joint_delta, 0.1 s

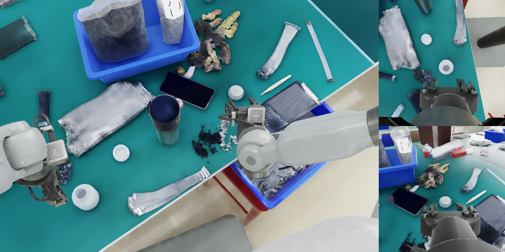R joints 15 33 -95 107 108 27 59, 528 -324 67, 72 -26 -64, -34 -94 0, 57. L joints 112 70 -46 -104 -71 21 29, 421 222 164, 0 1 -100, -100 0 0, 59. Camera 118 4 1064, 36 -14 -92, -37 -93 0

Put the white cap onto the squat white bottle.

R497507501483507499489489 L500500500500500500500499
